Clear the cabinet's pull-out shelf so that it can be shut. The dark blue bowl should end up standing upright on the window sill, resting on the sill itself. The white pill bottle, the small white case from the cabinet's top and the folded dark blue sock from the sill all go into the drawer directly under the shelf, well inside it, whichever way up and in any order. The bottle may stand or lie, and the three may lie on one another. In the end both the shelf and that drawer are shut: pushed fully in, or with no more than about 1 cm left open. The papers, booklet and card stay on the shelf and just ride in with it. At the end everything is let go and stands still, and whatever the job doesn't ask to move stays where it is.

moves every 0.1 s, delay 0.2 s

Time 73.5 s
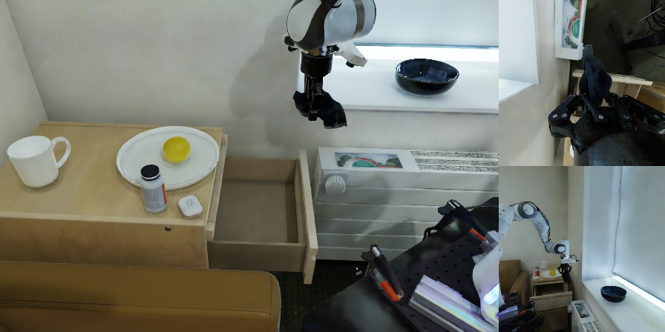C540 R538636463502600498505498400037e581495384

R460517494
R454519495
R460517498
R458520499
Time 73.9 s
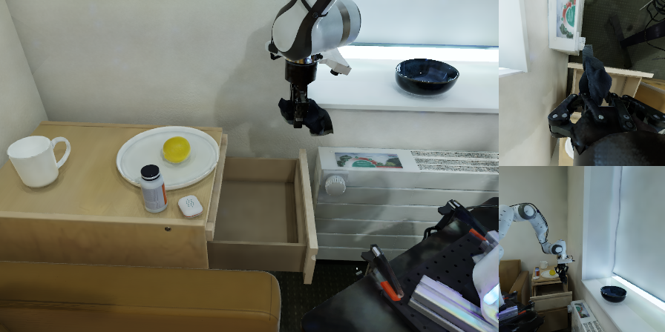C540 R529638457502600499505498400037e577497383

R457523499
R453526498
R460523500
R464532501
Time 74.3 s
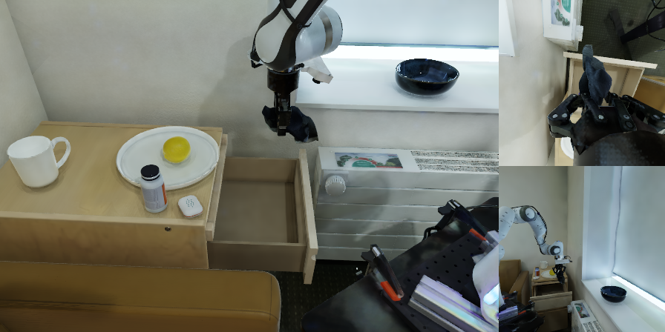C540 R518642453502600499505499400037e572500383

R469540503
R470547504
R475541505
R480545507e486537520
